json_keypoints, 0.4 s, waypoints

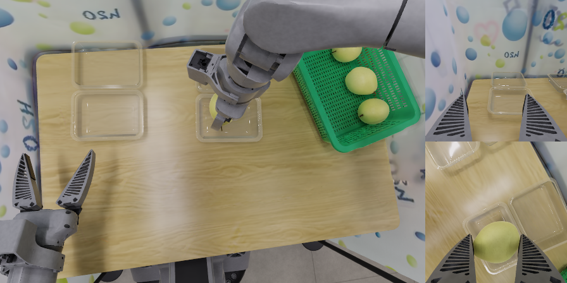R 438 -106 101, 0 0 -100, 87 -49 0, 98. L 339 256 157, 92 -1 -39, -1 -100 0, 119. Base. Camera 290 -6 712, 11 -11 -99, -7 -99 10
{"right": {"points": [438.1, -105.6, 221.0, 386.7, -76.8, 100.9, 489.6, -135.0, 101.1]}, "left": {"points": [228.3, 257.3, 203.9, 338.4, 186.6, 157.6, 339.3, 326.0, 157.0]}, "base": [0.0, 0.0, 0.000]}

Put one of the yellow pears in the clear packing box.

{"right": {"points": [434.2, -97.3, 210.6, 385.3, -70.6, 90.3, 483.8, -126.0, 91.0]}, "left": {"points": [228.1, 257.3, 204.0, 338.2, 186.7, 157.6, 339.1, 325.9, 156.9]}, "base": [-0.3, -0.2, 0.000]}
